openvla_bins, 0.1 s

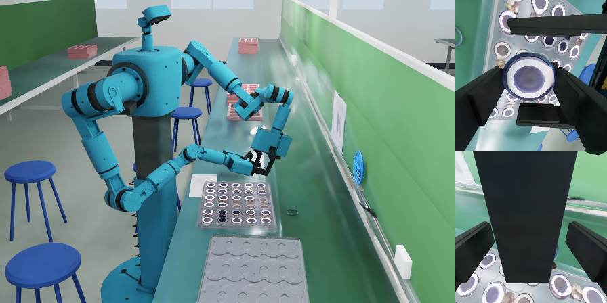R 135 70 1905, 90 23 37, 29 32 -90, 72. L 138 66 1906, -33 92 23, -90 -22 -39, 49. Camera 900, 0 -94 -34

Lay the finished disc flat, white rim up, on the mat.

127 128 128 128 128 129 240 128 128 128 128 128 128 158
